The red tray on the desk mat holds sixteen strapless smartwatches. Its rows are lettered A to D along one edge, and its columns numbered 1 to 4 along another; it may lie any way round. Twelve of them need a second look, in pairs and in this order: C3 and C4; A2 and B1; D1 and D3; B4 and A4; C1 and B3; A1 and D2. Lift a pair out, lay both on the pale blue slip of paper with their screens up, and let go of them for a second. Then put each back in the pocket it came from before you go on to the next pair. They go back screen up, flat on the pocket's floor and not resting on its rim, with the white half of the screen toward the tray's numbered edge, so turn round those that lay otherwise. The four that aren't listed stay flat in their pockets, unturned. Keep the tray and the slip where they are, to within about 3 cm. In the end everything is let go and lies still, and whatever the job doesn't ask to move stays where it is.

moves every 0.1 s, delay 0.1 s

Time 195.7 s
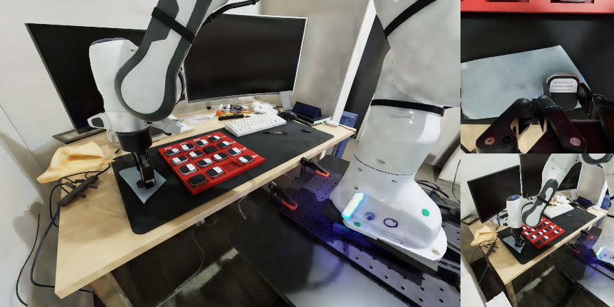C531 R441586349499600499561500421040e533446351

R498507502
R498507502
R498507502
R498506502
R498506501
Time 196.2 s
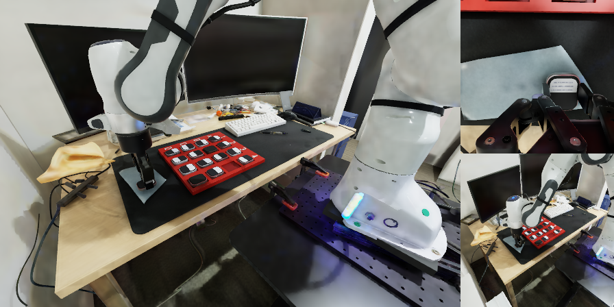C531 R441587349499600499561500421040e532447351

R499504501
R500502501
hold
R501499501
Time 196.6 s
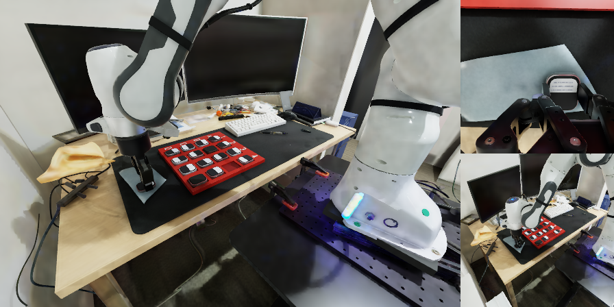C531 R440589349500600501561501421040e530448350

R502498501
R502498500
R502499500
R502499500
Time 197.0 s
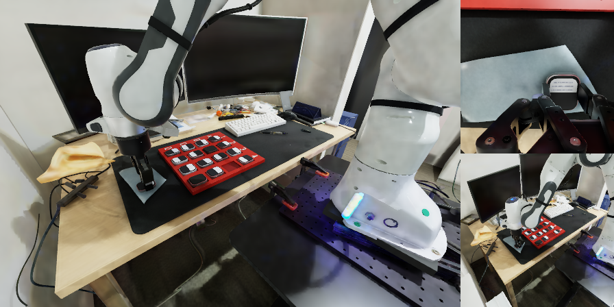C531 R440589350500600501561501421040e530448350

hold
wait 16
R501500499499500500516
R500500500499500500516
R500500500499500500516
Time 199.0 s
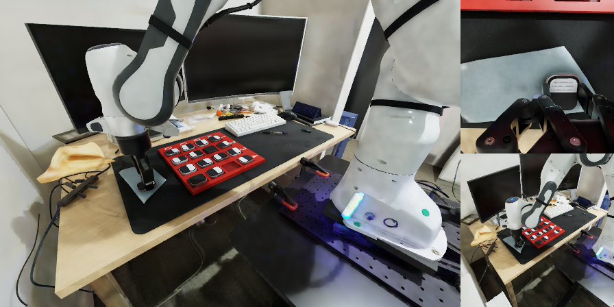C531 R441589349500600501561500421045e531448350

R500500500500500500506
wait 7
R499494500
R499489500
R507482503
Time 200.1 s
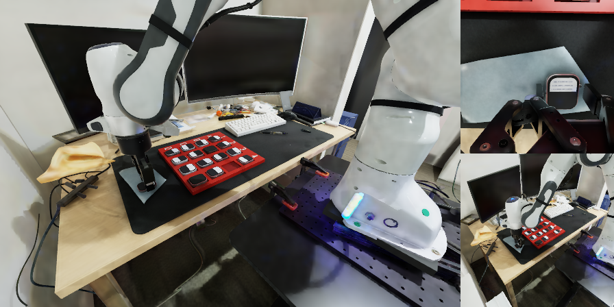C531 R441588350500600501561500421055e531447350

R514477506
R527477512
R537479517
R544483521
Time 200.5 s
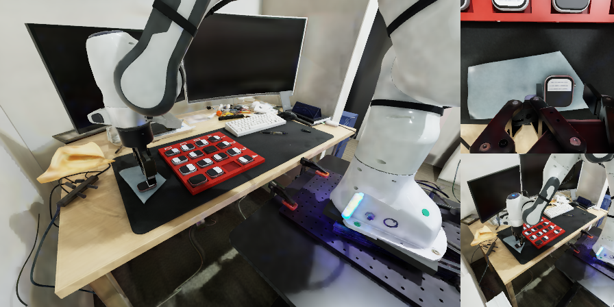C531 R444583351500600502561501421055e535443349

R547486522
R547488522
R545490521498499503500
R544492520498499503500
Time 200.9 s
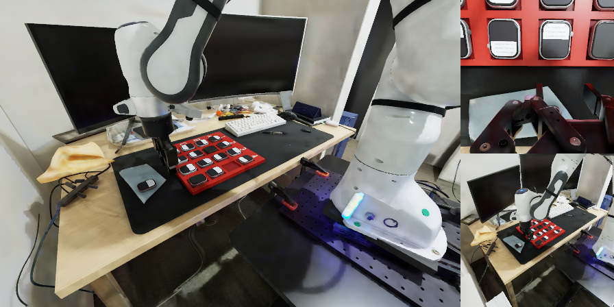C531 R458579358503600502561499420055e544437349

R543493520498499504500
R542494520499499504500
R541494521499499504500
R540494521500499504500
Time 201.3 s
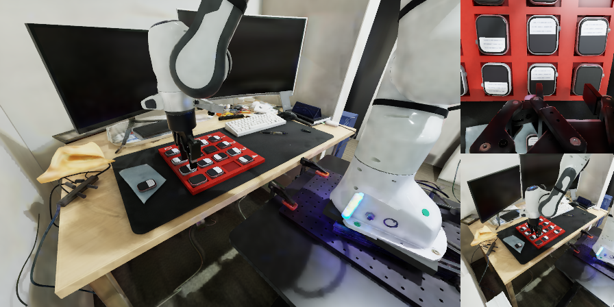C531 R472578363504600500561498420055e553432348

R540494522500499504500
R539495522500499504500
R539496523500499504500
R539497524500499505500
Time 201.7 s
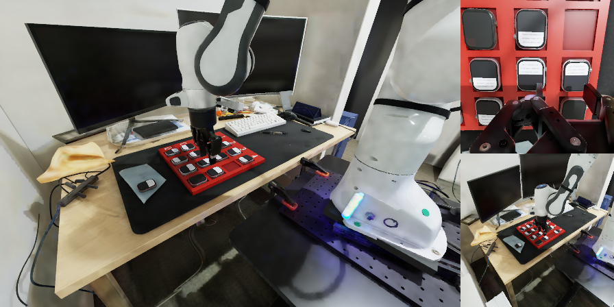C531 R486578369504600500561497421055e560428346

R539498525501499505500
R539499526501499505500
R539499527501499504500
R538501527501499504500
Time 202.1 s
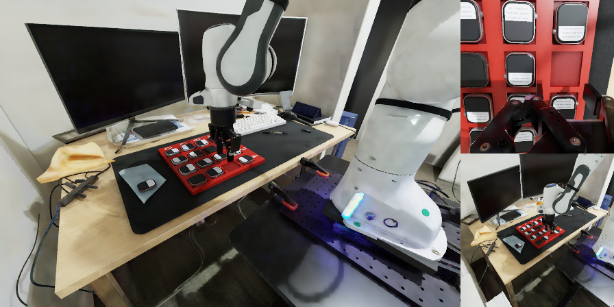C531 R499579374504600499561497421055e566426344

R535502526501499504500
R524501521502500504500
R519502518502500504500
R514503516502499504500
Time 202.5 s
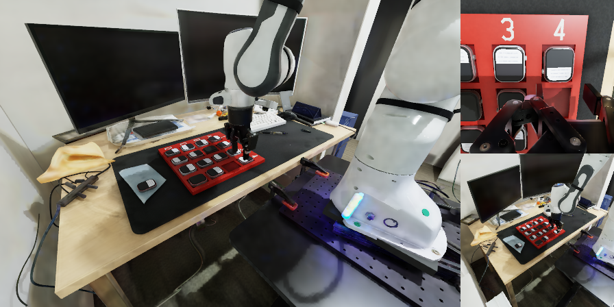C531 R511581379504600499560497420055e570425343

R509503515502499504500
R507505514502499504500
R503506514502499504500
R501506512502498504500
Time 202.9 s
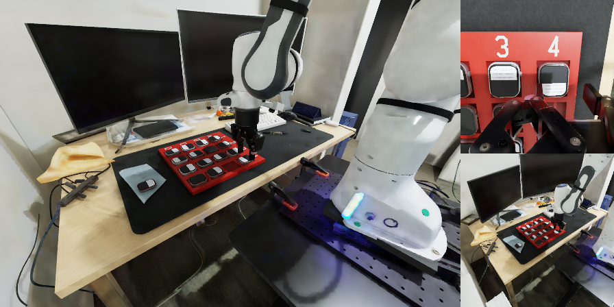C531 R516582381503600499560497420055e571425343

R498508511501498503500
R496510510501498503500
R494510510501499503500
R493511510501499503500
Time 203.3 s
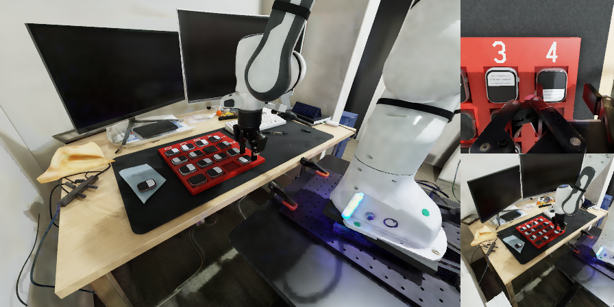C531 R517583381503600499560498420055e571425344

R493511510501499503500
R493510510501499503500
R493509510501499503500
R493507511502499503500
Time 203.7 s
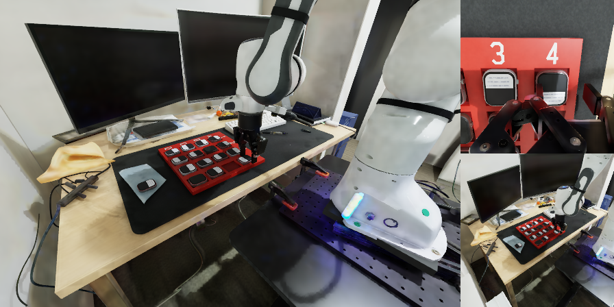C531 R518585381502600499561498421055e569426346

R492506511502499503500
R492505510
R492505509
R492505509
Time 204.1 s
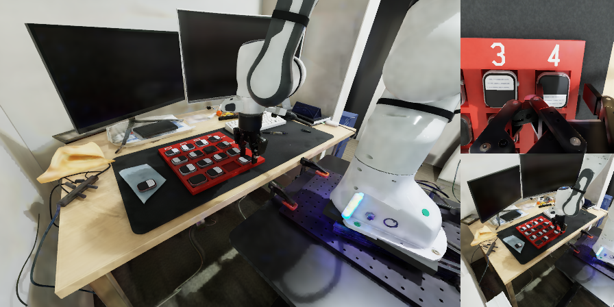C531 R518586381502600499562498422055e568426347

R492504508
R493504507
R494503505
R495502504
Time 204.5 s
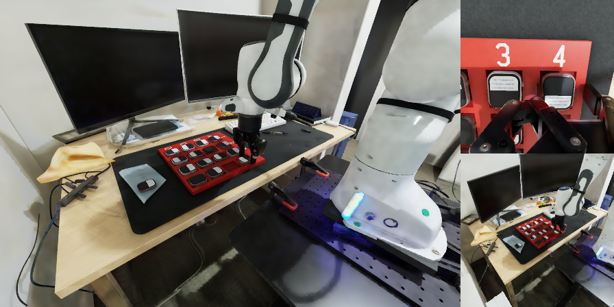C531 R517587383500600500562500421055e567427348

R497501502
hold
hold
hold
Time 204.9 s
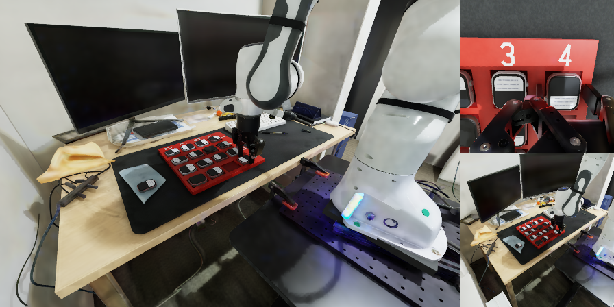C531 R516587384500600500561501421055e566427350

hold
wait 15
R501499500500500500472
R500499500500500500472
R500499500500500499475
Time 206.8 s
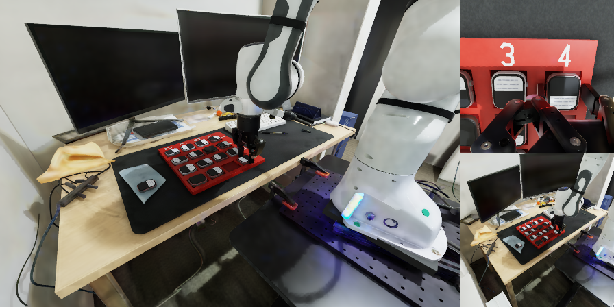C531 R516587384500600501561501421052e566427350

R500500500500500499486
R500500500499500499487
R500500500499500499488
R501500500499500499488
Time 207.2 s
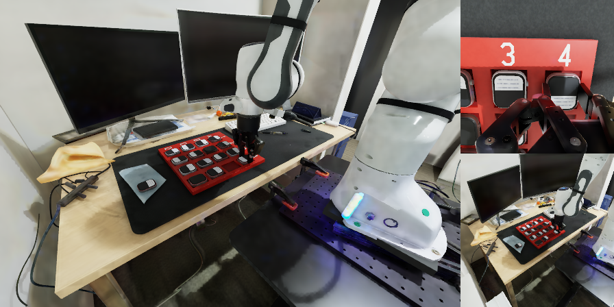C531 R516587384500600501561501421040e567427349

hold
hold
hold
hold
R498494501
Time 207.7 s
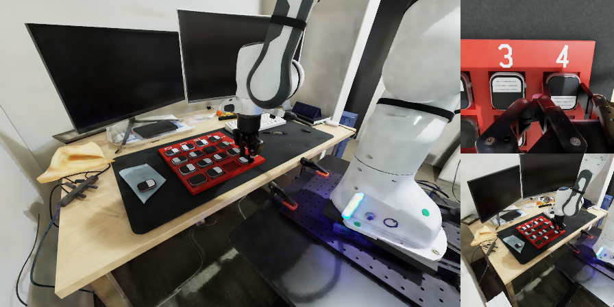C531 R516587383501600500561500421040e567427349

R498489501
R490483498500504501490
R482479495501509501490
R471481492501516501490
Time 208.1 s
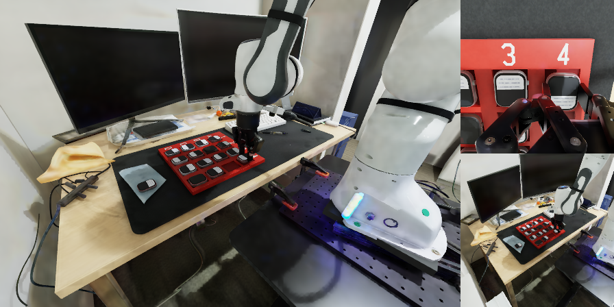C531 R515585384500600500559499419040e568426347

R463484488501522500490
R457489486500526500490
R454493485500528500490
R454497486500529500490
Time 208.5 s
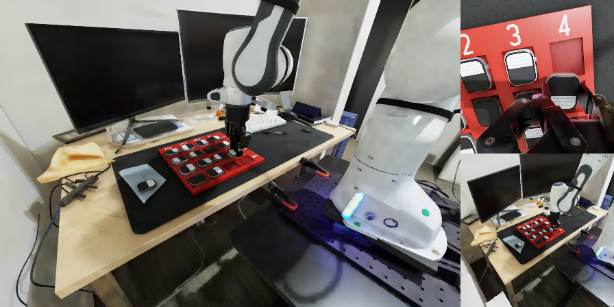C531 R507579382500600500545500411040e569425344

R453501487500529499490
R453505487499529499490
R452507487499529499490
R452509488499529499490
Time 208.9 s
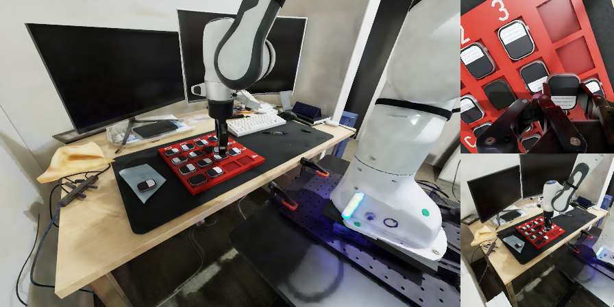C531 R493575379499600501514501401040e566426344

R452510488499529498490
R451511488499529498490
R451512489500529498490
R451513490500529498490
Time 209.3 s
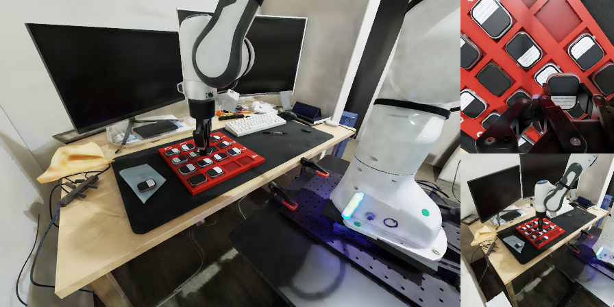C531 R481574375499600500489500401040e560428346

R452514491500529498490
R452515492500529498490
R453516493501529498490
R453517493501529498490
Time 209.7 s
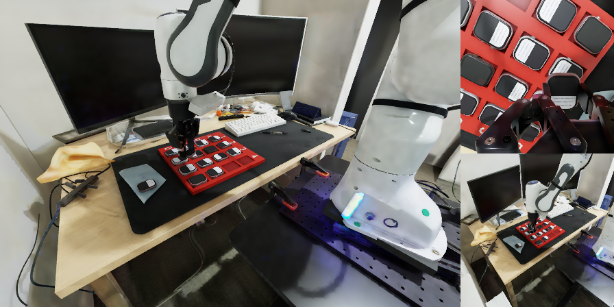C531 R466574372499600499458499409040e552432348

R453518493501529498490
R452519493501529498490
R452520493501530498490
R452522493501530498490
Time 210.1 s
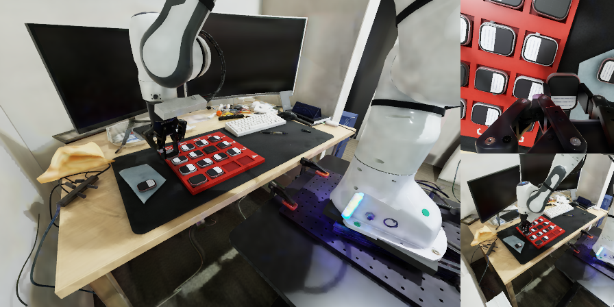C531 R454574369498600499437498422040e545436349

R452523492501530497490
R452525492501530497490
R454526492501528498490
R465525495501522498490
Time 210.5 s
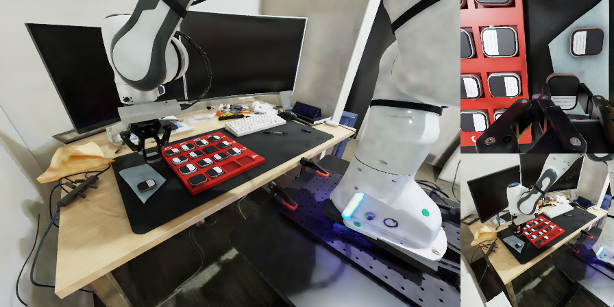C531 R440576366499600499416499446040e536442349

R470526496501522498490
R475526498501522498490
R479524499501519498490
R483525499501521498490
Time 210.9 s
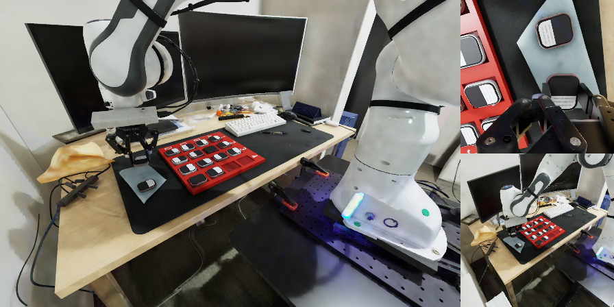C531 R431578365499600499407498464040e530448348

R486526499501522498490
R489525500501520498490
R493525500501520498490
R495526501501522498490
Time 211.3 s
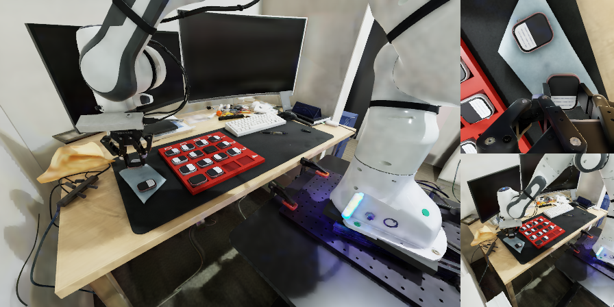C531 R428580364499600499402498482040e527451347

R497524502501519498490
R498524502502518498490
R499523502502518498490
R499522502502515498490
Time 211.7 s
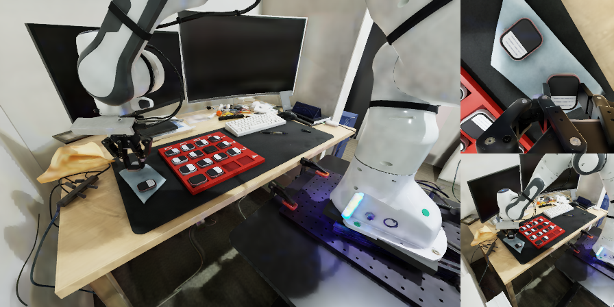C531 R427583364499600498400499500040e525453346

R499521502502512499490
R499520502502508499490
R499519503502506499490
R498519503502504499490
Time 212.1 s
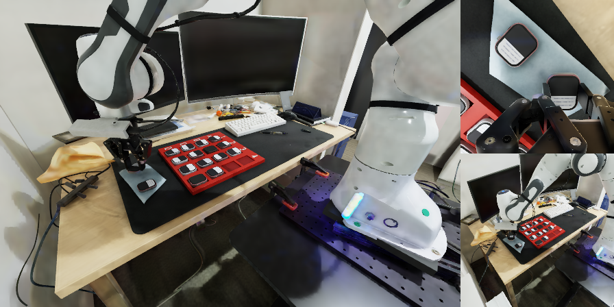C531 R427584364500600498400500510040e524453345

R498519502502503499490
R498518502502503499490
R499518502502503499490
R499517502502502499490
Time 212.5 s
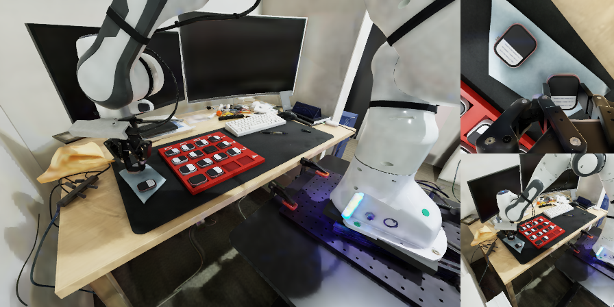C531 R427584364500600498401500511040e524454345

R499517502
R499516502
R498512502
R497506502
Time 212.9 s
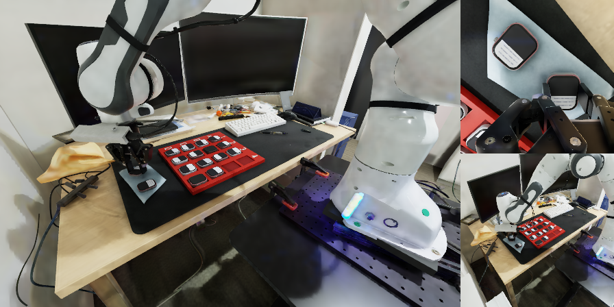C531 R428588364502600499401502512040e523455344

R497501502
R497499501
hold
hold
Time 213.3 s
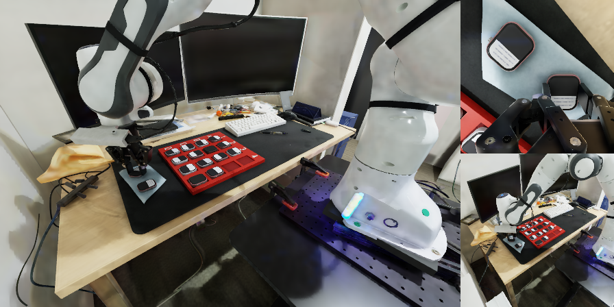C531 R427589364501600500401501513040e522457344

hold
hold
hold
R502499500500500500516
R502499500500500500516
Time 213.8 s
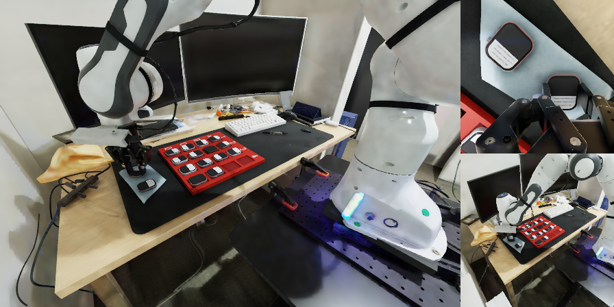C531 R426589364501600500401501513040e522457344

R502499500500500500516
R502499500500500500507
R502499500
R502499500
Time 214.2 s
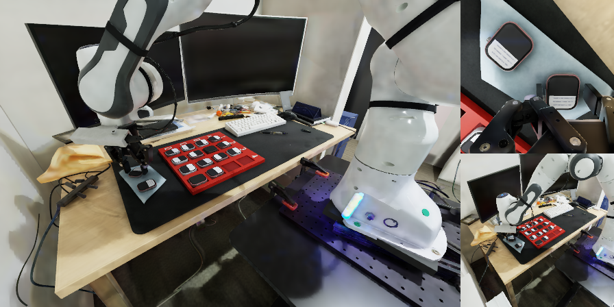C531 R426589364501600500401501513056e522456344

R502499500
R502499500
R502499500
R502499500
hold
R501493500
R501488500
R507482494500504500500
R514480488499509500500
R521483481499514499510
R526486476499519499510
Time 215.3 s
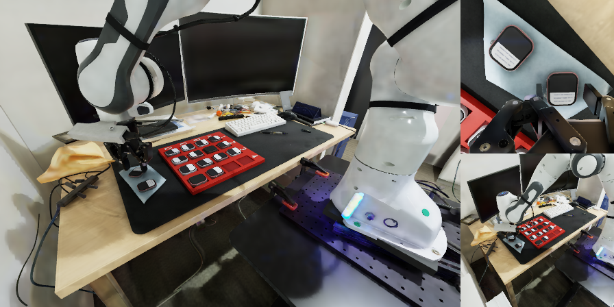C531 R427585363500600500402500518057e524454343

R528491473499522499507
R529495473499523500500
R528499475499523500500
R525501479499522500500
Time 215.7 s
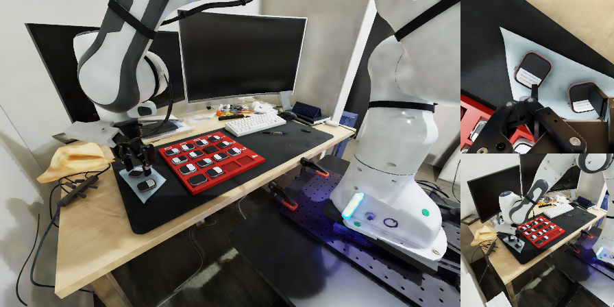C531 R434583356501600500407501537066e527449340

R519501485499518500500
R514503489499518501500
R509504492499519501500
R506504494499516501500
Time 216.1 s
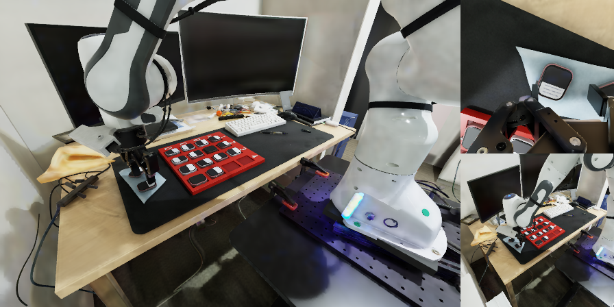C531 R440585351501600500416501554066e530446337

R503505496499517500500
R501505497499518500500
R499505498499516501500
R497506498499515501500
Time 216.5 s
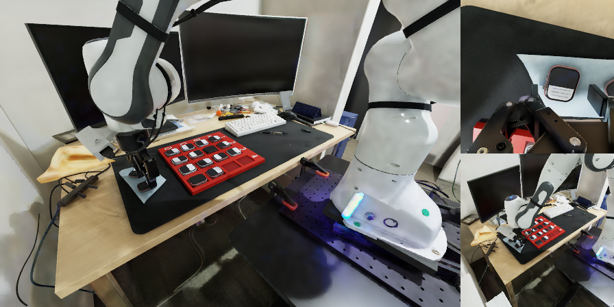C531 R441586350501600500426501567066e530446335

R497507498500514501500
R496507499500512500500
R495508499500509500500
R495508499499506500500
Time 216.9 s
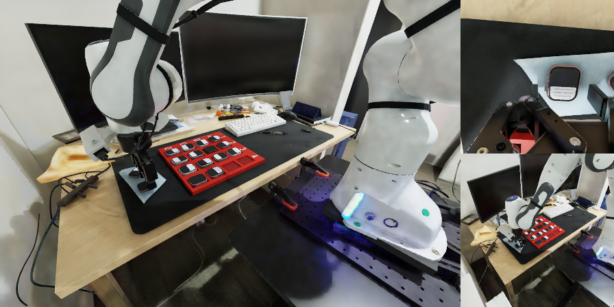C531 R442587350501600501435500576066e530446334

R494507499499504501500
R494506499
R494506499
R494505499
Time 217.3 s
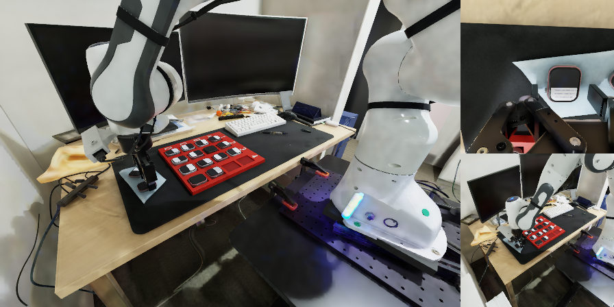C531 R442588350500600500437500578066e529446334

R494505499
R494505499
R495504499
R495502500
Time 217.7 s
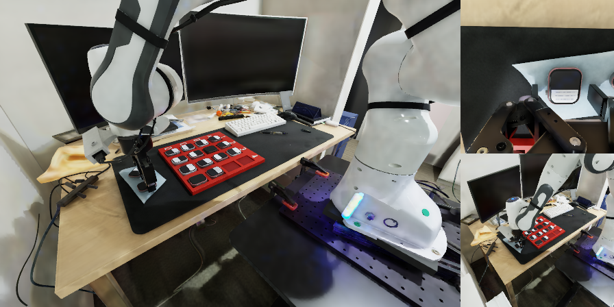C531 R442589349500600500439500579066e529447334

R496500500
R497499501
hold
hold
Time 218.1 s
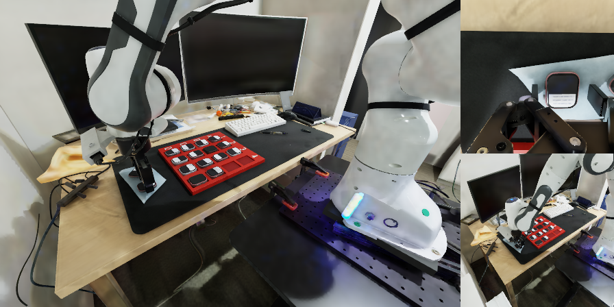C531 R440589349499600500439500579066e528448333

hold
R502500500
R502500500
R502500500
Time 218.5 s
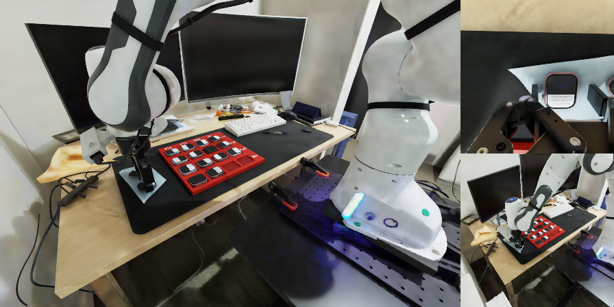C531 R440589349499600500438500579066e528448333

R502500500
hold
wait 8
R500499500500500499462
R500499500500500500462
